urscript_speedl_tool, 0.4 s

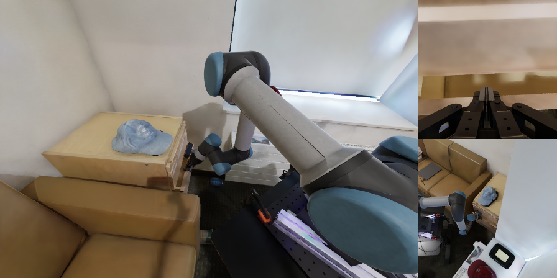R -101 693 550, -53 85 5, 10 1 100, 1. Camera 500, 3 64 77, 100 -5 0

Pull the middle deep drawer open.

speedl(in_tool([0.007, 0.012, 0.004, 0.02, 0.00, -0.02]), a=5)
rq_move(255)
